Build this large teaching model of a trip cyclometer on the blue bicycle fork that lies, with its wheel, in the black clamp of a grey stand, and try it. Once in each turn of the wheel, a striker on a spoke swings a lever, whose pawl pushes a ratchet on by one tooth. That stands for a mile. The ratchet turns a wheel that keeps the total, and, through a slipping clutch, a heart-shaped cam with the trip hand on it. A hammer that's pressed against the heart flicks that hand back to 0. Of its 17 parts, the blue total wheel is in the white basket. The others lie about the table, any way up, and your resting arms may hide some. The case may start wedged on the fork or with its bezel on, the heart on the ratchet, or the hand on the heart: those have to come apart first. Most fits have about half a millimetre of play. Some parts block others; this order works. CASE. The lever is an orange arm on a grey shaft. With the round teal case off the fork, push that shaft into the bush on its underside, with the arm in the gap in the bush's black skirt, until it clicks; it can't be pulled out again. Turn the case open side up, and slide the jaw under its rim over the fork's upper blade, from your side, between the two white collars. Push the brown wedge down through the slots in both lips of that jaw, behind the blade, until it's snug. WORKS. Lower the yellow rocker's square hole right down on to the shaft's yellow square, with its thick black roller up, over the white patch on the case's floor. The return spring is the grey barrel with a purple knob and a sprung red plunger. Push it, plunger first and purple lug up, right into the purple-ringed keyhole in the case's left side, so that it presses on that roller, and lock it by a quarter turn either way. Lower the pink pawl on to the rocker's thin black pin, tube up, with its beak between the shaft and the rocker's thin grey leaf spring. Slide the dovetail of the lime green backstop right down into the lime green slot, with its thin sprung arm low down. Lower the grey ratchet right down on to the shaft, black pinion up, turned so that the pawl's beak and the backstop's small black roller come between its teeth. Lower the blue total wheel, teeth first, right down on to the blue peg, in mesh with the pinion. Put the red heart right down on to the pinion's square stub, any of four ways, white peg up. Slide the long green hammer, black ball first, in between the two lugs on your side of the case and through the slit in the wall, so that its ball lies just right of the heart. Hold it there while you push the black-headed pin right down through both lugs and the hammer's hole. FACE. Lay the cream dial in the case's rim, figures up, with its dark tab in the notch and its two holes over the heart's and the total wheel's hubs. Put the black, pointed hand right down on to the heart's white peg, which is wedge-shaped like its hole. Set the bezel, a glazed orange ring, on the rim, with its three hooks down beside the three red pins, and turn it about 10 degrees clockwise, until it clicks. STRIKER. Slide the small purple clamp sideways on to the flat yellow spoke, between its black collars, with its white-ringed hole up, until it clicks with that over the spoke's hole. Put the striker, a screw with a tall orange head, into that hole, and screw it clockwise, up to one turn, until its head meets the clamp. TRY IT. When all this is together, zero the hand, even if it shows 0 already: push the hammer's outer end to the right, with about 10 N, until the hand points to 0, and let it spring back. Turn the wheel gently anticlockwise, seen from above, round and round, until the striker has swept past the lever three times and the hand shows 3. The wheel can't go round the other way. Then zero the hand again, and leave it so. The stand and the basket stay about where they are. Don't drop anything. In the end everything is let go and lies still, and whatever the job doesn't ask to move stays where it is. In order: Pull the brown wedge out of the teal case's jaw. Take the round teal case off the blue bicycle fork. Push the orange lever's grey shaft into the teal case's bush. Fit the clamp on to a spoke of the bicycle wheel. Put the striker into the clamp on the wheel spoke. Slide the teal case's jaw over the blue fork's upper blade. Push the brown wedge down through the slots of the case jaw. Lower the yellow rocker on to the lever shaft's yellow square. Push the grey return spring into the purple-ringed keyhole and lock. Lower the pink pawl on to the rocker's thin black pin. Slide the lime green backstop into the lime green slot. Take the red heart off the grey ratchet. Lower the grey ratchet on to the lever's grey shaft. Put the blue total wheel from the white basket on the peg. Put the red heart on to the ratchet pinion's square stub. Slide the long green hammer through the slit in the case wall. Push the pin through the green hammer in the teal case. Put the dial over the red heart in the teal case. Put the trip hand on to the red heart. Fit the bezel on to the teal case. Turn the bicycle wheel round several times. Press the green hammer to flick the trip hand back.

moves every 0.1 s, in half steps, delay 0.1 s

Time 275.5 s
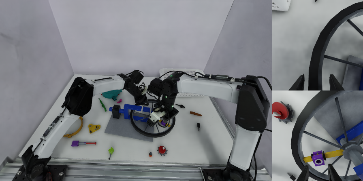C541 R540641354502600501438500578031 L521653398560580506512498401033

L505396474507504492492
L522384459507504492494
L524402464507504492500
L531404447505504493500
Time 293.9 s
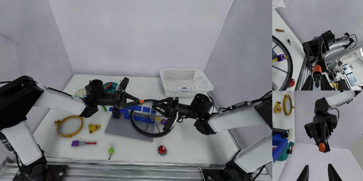C541 R522612355402495519501402479031 L506607356600499493496414449009

R485482501512502507500
R490484503511504506500
R496486505509504505500
R498486506507506505500
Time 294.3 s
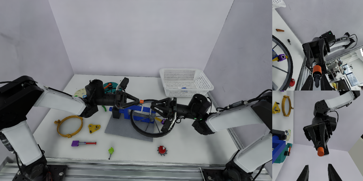C541 R520612354402494517502403476031 L506608356600499493496414449009

R499486504507504505500
R499488504507504505500
R500488504505504504500
R501492503
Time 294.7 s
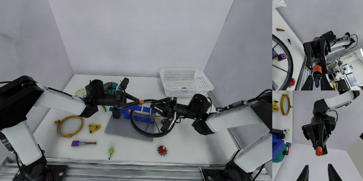C541 R519611355402492518503403474031 L506608356600500493496414449009

R499496502
hold
hold
hold
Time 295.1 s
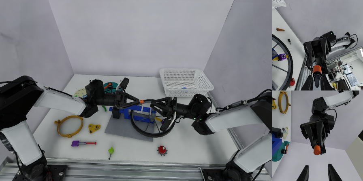C541 R519610355402491520503404473031 L506608356600500493496414449009

hold
R489502500
R480502503
R468502505501498498500
R467504507
R478506507
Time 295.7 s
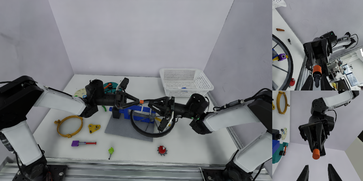C541 R516609355402490518504404472031 L506608356600500493496414449009

R488508504
R494510504
R495510502
R495510502
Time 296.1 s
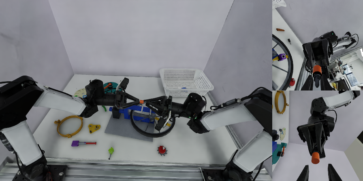C541 R514609356402490518504404471031 L506608356600500493496414449009

R490510503
R486508503
R488508504
R485510505496500494500
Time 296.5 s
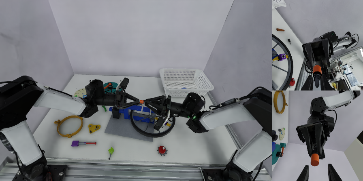C541 R512608356402489518505405471031 L506608356600500493496414449009

R485514505496500494500
R481514506494500493500
R481516506493500495500
R484516503493500495500
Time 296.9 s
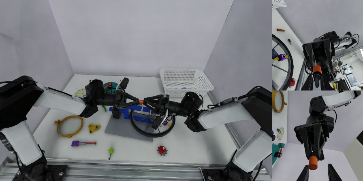C541 R511608357402489519505405470031 L505608357600500494496414449009

R487516500494498493500 L504500495
R489516494494498493500 L505500493
R492516493494496493500 L505498493
R492516493494496493500 L505498493
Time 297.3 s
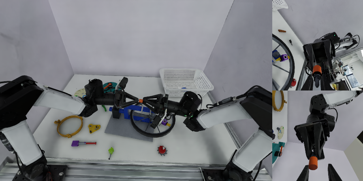C541 R510608358403489520504405470031 L505608358600500495497414449009

R490516492494496493500 L505500493
R490516492493496495500 L505498493
R492514493495496496500 L505498493
R493512491495496496500 L505496493
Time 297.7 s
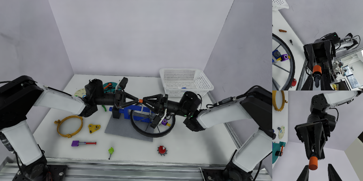C541 R510608358403490521504405470031 L505608358600500495498414450009

R493512491495496496500 L505496493
R493512491495496496500 L505496491
R493512491495496496500 L504496491
R493512491495494496500 L504496491
R493510491495494496500 L504496491
R493510491495494496500 L504494491
R493510491495496496500 L504496491
R493510491497496497500 L504494491
R493510491497496497500 L504494491
R493510491497496497500 L504494491
R493510491497494497500 L504494491
R493510489497494497500 L504494491
R493510489497494497500 L504494491
R493510491497496497500 L504494491
R493508491497496497500 L504494491
R493510491497496497500 L504494491
R493510491497496497500 L504494491
R493510491497494497500 L504494491
R493510491495494496500 L504494491
R493510489497494497500 L504494491
R493510491497496497500 L504494491
R493510491497496497500 L504494491
R493508491497496497500 L504494491
R493510491497496497500 L504494491
R493510491495494496500 L504494491
R493510489495494496500 L504494491
R493508491497494497500 L504494491
R493508491497496497500 L504494491
R493508491497496497500 L504494491
R493508491496496499500 L504494491
R493508491496496499500 L504494491
R493508489497494497500 L504494491
R493508489497494497500 L504494491
R493508489497494497500 L504494491
R493508491496496499500 L504494491
R493508491496496499500 L504494491
R493508491496496499500 L504494491
R493508489497494497500 L504494491
R493508489497494497500 L504494491
R493508489497494497469 L504494491
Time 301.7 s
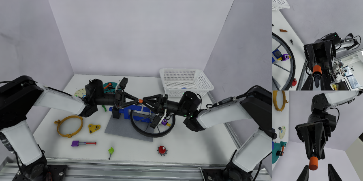C541 R510609358403490521503404471031 L505609358600501496498413450009

R493508491496496499469 L504494491
R493500489498494499483 L505496491
R495502490 L506494489
R495502490 L505494491
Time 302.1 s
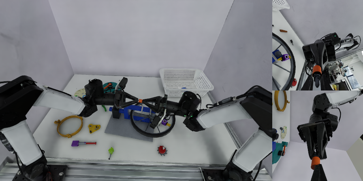C541 R510609359403492522502404472000 L505609359600501496498413450009

R495502490 L505494491
R495502490 L505494491
R495502490 L505494491
R495502490 L505494491
R495502490 L505494491
R495502490 L505494491
R495502490 L505494491
R495502490 L505494491
R495502490 L505494491
R495502490 L505494491
R495502490 L505494491
R495502490 L505494491
R495502490 L505494491
R495502490 L505494491
R495502490498496499537 L505494491
R495502490498496499537 L505494491
R495502492498496499529 L506496489
L504496495
R510498512 L496498509
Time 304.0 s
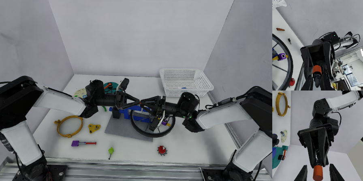C541 R507610355402493517502404473036 L506608355600500493496414449009

R510496512 L493500512
R509496510 L496500511
R522498508 L496500509
R533500504 L496502509
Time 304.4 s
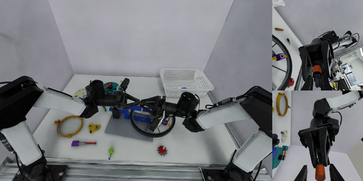C541 R508610356402493518502404473036 L506608355600499492496414449009

R537500497 L496502509
R530500488 L497502507
R528492483
R526486482504498506500
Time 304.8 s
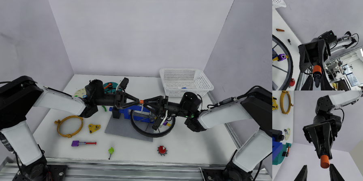C541 R511612357402495519500403474036 L506608357600499493496414449009

R530488483504498506500
R532490484
R530490483
R528488483
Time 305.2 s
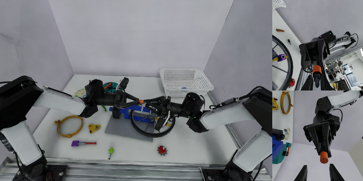C541 R514612357402494519501403474036 L506607357600499493496414449009

R521488484
R516488487
R511490487
R511492487
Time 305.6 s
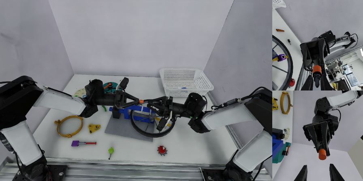C541 R516612357402493519501404474036 L506607357600499493496414449009

R511492487
R511492489
R510492491
R506490496
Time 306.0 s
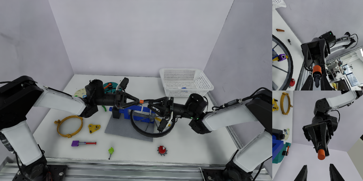C541 R517611356402493518502404473036 L506608357600499493496414449009

R503496497
hold
hold
hold
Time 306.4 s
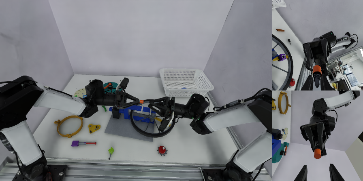C541 R517610355402491518503404472036 L506608357600499493496414449009

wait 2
R486500503
R474500505
R473500505502500501500
R474498507
R477500510
R481496512
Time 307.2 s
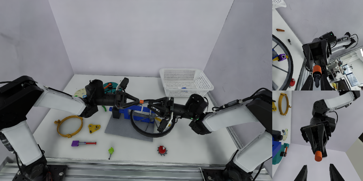C541 R516611355402492518503404473036 L506608357600499493496414449009

R481494512
R476494512
R470494512
R472494513
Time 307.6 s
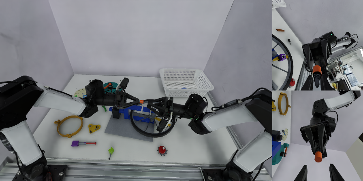C541 R515611355402491518503404473036 L506608357600499493496414449009

R472496513
R472498513
R467498513
R465500514
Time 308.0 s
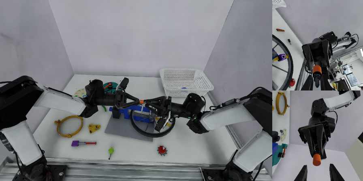C541 R513610355402490517504404472036 L506608357600499493496414449009

R472502513
R478504513
R483506511
R483506511
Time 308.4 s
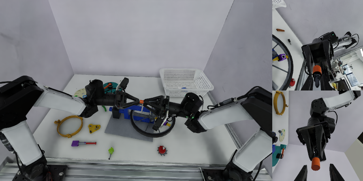C541 R511609356402490518505404472036 L506608357600499493496414449009

R483506511
R483506511
R486506510
R492506505
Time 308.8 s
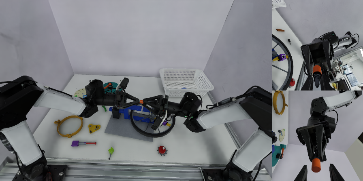C541 R510609356402490518505404472036 L506608357600499493496414449009

R497504503
hold
hold
hold
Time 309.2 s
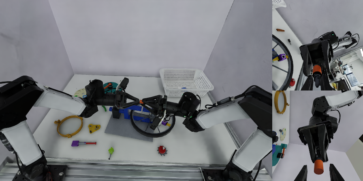C541 R509610357402491519503404471036 L506608357600499493496414449009

hold
R501500498500500500464
R501500498500500500464
R501500498500500500479
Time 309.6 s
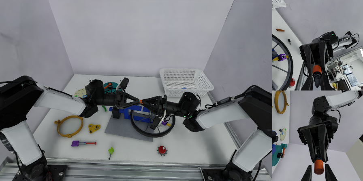C541 R509610357402491519503404471018 L506608357600499493496414449009

R501500498500500500487
R501500498500500500487
R501500498500500500487
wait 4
L501500498500500500514
L500500500500500500514
L500498500500500500513
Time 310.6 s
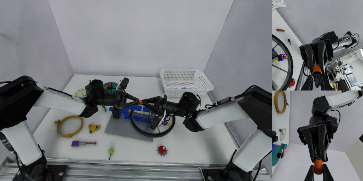C541 R509610357402491519503404471014 L506608357600499493496414449015

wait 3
L485498501
L473498503
L467496503502498501500
L463498497
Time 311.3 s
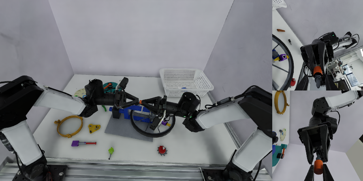C541 R509610357402491519503404471014 L504608358600499494497414449022

L464498488
L467500485
L468500488
L470502489
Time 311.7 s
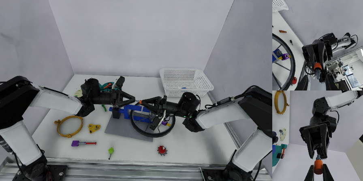C541 R509610357402491519503404471014 L501607359600499495497414449022

L470502489
L473502488
L478502485
L484502485
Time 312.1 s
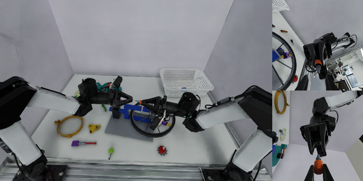C541 R509610357402491519503404471014 L498607359600499495497414449022

L488500487
L488500487
L488500487
L490500488
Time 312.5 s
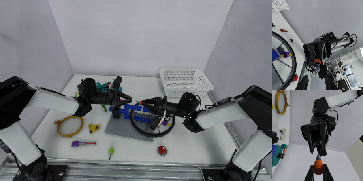C541 R509610357402491519503404472014 L497607359600500495497414449022

L491498490
L495498496
hold
hold
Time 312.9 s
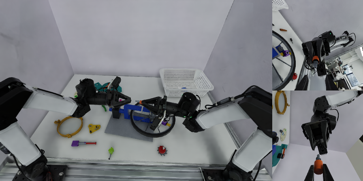C541 R509610357402491519503404472014 L496607357600499494496414449022

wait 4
R499506521490504492490 L484502520509490505500
R497514542482508485490 L469502542519482512500
R482520566471514476490 L453506557527474519500
R468518586466518470490 L444510562529470524500
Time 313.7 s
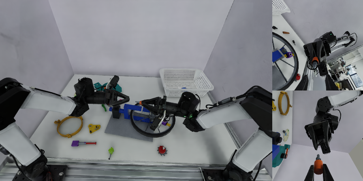C541 R509612358402496520499403475014 L493606360600501498500418443022

R464520591461520466490 L444518558529470530500
R468536586455522460490 L443522555530470535500
R478554575451524454490 L438524551528472538500
R485568567449524449490 L433522547530474539500
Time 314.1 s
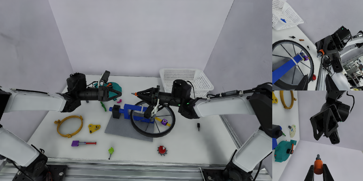C541 R503608369404509527487402487014 L483607367599511513517429431022

R497572554450524447490 L429522542529476543500
R503570544450522447490 L425522534528478545500
R525560520452520446490 L421524523525482546500
R540548500455518444490 L417526516525484548500
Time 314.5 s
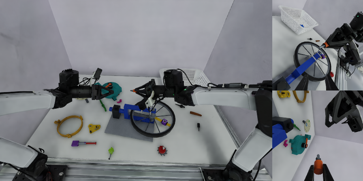C541 R503611377412533534467406507014 L472608373593524527536446424022

R556542483455516443490 L413528504521486551500
R564532473458516441490 L413528497521490553500
R568522468462514443490 L412528484518494554500
R572518463464512444490 L409528476517496556500
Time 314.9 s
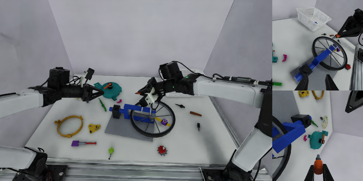C541 R509614376426559533448419527014 L459610374584538538551466421022

R574524462464512444490 L409532464513500556500
R574530462464512444490 L411532453509504557500
R557536468470508455490 L436526461503504544500
R555550467468508454490 L439526453499506542500
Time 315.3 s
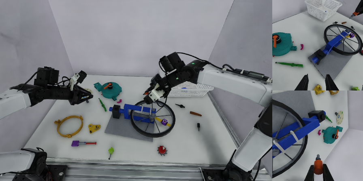C541 R518611373442576529435435539014 L446612370573552544558488420022

R556556464466506453490 L438528444498508544500
R545546470472506460490 L444522451497508537500
R551550468471506457490 L462512464496506526500
R557558462470508455490 L483508477492504516500
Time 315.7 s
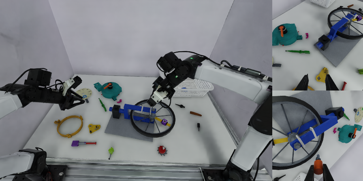C541 R526615369458588522426453548014 L437615364564563545557501418022

R563572458467506451490 L494508487490502509500
R566582454468506449490 L497502492492500505500
R559576458471504457490 L498498495494500504500
R557572457474504460490 L499496497495500502500
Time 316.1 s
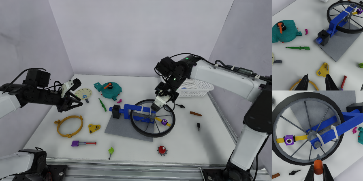C541 R534622366476596514421472554014 L436616362562566543555502417022

R556572455475502463490 L501498498495500502500
R553570456475502463490 L501502498493500502500
R547562460478502468490 L501506498
R539554465479502471490 L500504500
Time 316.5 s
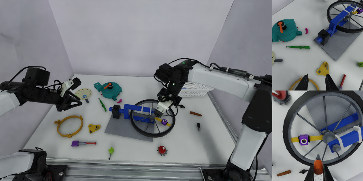C541 R540629362488599509418485556014 L436615362561567542556502417022

R531544469481502476490
R523542474484500481490
R518542475485500484490
R515544476486500486490
